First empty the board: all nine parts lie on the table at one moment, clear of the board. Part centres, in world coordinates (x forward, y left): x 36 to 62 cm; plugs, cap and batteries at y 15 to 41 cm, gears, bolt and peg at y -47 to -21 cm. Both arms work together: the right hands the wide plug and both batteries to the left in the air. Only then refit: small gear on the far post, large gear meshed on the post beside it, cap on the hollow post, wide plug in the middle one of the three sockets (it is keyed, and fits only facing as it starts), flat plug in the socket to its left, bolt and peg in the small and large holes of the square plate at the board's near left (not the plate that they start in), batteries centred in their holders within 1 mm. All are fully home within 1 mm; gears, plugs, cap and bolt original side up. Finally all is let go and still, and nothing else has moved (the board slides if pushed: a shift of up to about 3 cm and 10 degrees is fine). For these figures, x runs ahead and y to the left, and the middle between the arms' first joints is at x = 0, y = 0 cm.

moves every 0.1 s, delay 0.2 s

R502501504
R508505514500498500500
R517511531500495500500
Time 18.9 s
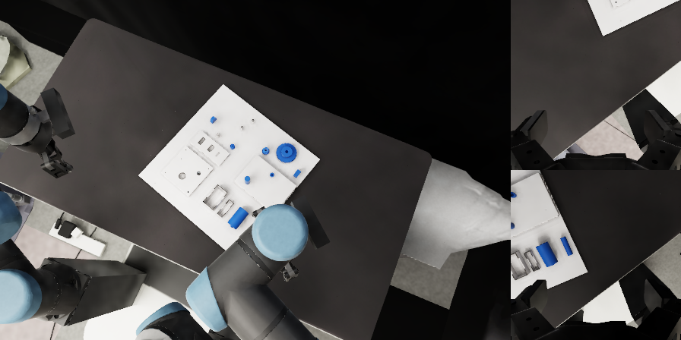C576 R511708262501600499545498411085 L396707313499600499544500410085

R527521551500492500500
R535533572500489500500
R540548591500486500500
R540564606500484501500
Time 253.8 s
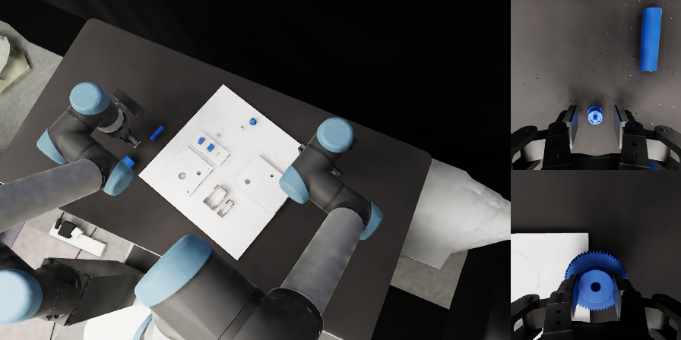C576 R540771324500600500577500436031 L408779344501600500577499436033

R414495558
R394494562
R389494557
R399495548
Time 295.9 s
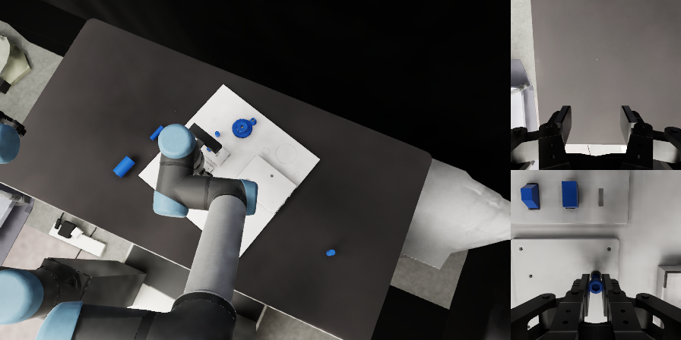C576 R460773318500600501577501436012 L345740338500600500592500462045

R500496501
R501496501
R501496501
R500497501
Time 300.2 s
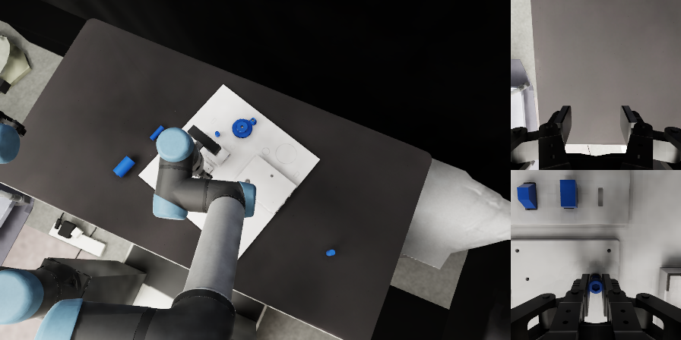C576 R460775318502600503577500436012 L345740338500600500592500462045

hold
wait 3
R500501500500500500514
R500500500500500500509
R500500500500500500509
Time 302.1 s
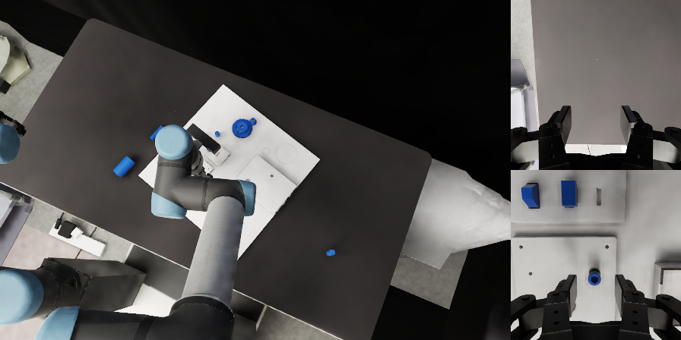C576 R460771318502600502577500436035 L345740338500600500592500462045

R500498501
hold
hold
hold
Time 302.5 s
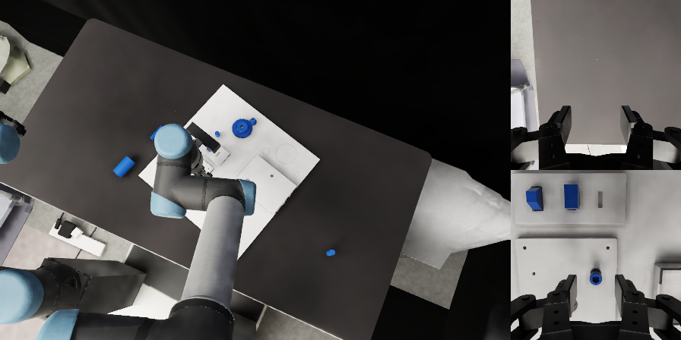C576 R460770318502600503577500436035 L345740338500600500592500462045

hold
R494501508
R479501529
R456503556499500501500
R430506580498500502500
R409511591497500502500
R423511573497500502500
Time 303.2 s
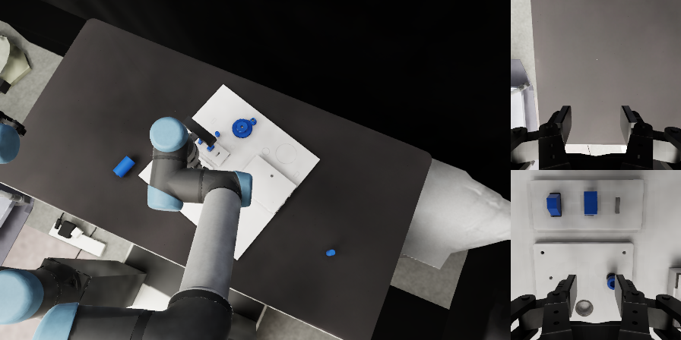C576 R454770327502600503577501436035 L345740338500600500592500462045

R421513564497500502500
R435513547
R453511531
R469509519
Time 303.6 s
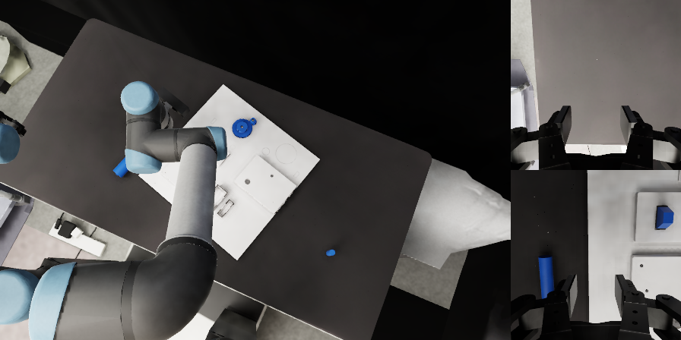C576 R435772345500600501577501436035 L345740338500600500592500462045

R483507509
R491505504
R496504501
R498504500
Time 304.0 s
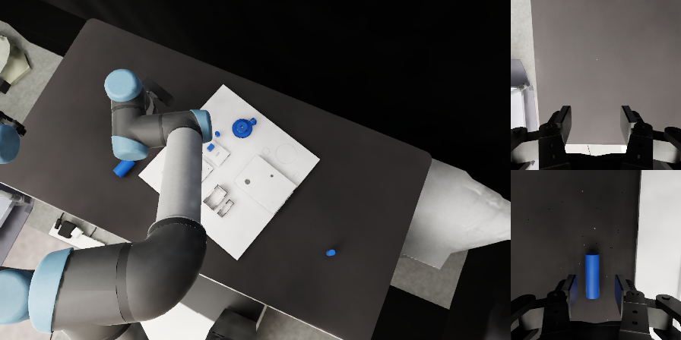C576 R428773350500600501577501436035 L345740338500600500592500462045

R499504499
R500503499
hold
hold
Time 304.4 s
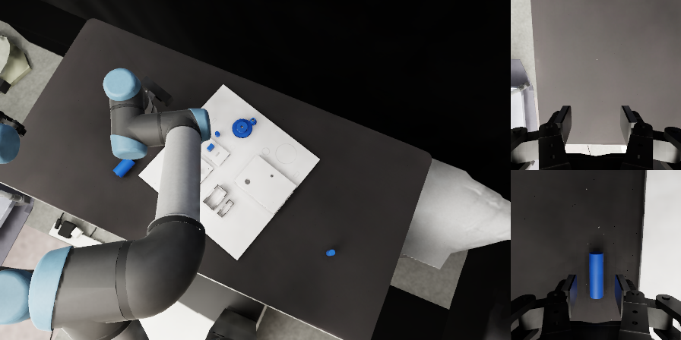C576 R427774350500600500577500436035 L345740338500600500592500462045

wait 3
R500505500
R500516500
R500522500
R500520500
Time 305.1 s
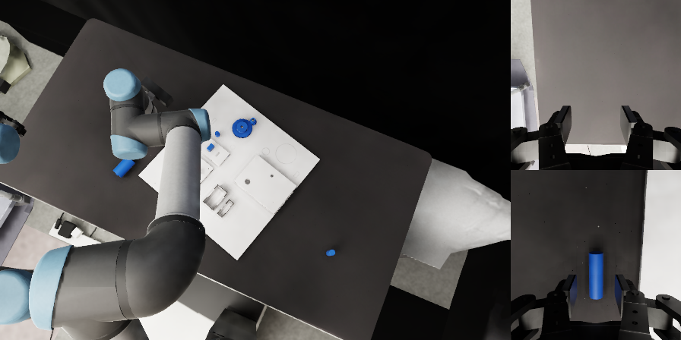C576 R427775350500600500577500436035 L345740338500600500592500462045

R500515500
R500509500
R500505500
R500502500
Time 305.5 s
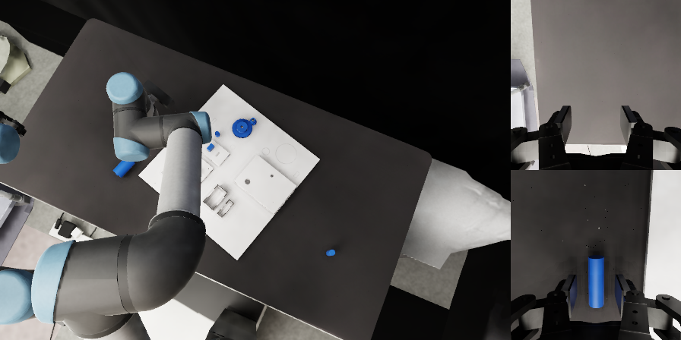C576 R427779350500600500577500436035 L345740338500600500592500462045

hold
hold
hold
hold
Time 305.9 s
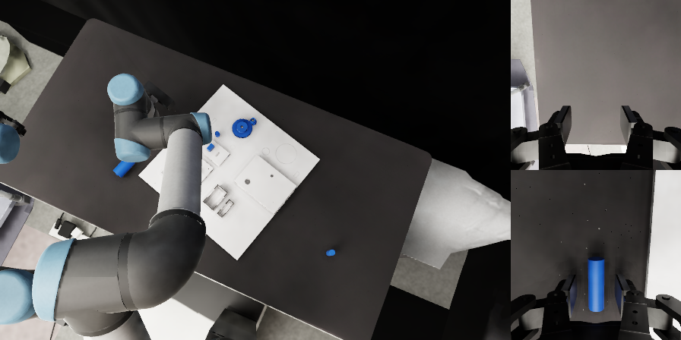C576 R427780350500600500577500436035 L345740338500600500592500462045

R500499500500499500465
R500499500500500500465
R500499500500500500465
hold
R500499500500500500473
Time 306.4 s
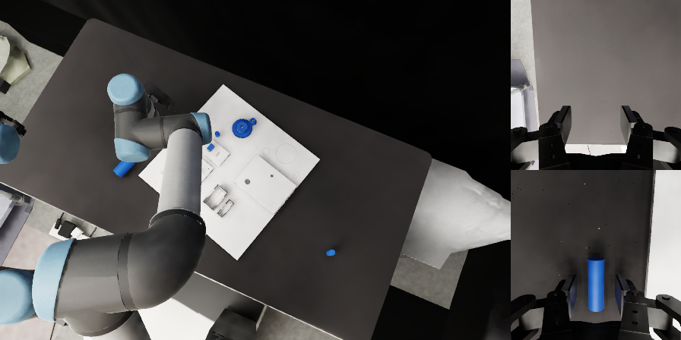C576 R427780350500600500577500436027 L345740338500600500592500462045

R500499500500500500487
R500493500500500500487
R500487500500500500487
R500481501
R500477501
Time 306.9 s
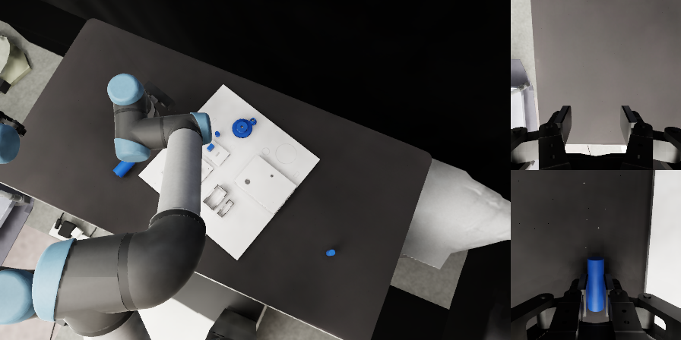C576 R427779349500600500577500436014 L345740338500600500592500462045

R500477502
R500481502
R500487502
R500491502
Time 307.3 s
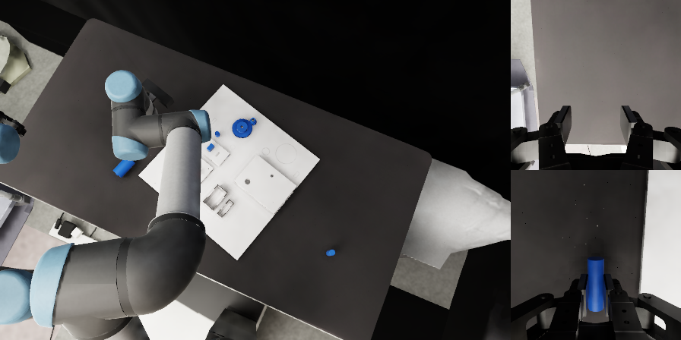C576 R427775349500600499577500436014 L345740338500600500592500462045

R500494502
R500496502
R500497502
R500497501
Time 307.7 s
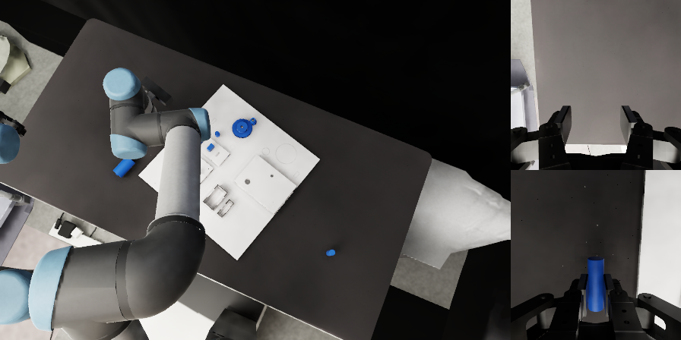C576 R427773349500600499577500436014 L345740338500600500592500462045

R500498501
hold
hold
hold
